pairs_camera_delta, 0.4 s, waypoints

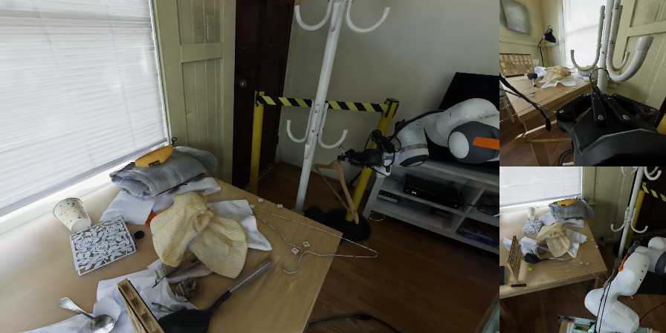R 391 -35 1039, -99 2 -12, -11 -55 83, 4. Camera 642, 5 -85 -52

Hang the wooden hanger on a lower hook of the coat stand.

position x=-18 y=-3 z=-5 rotation rx=+1.6 ry=+0.9 rz=+1.5 grip=-4
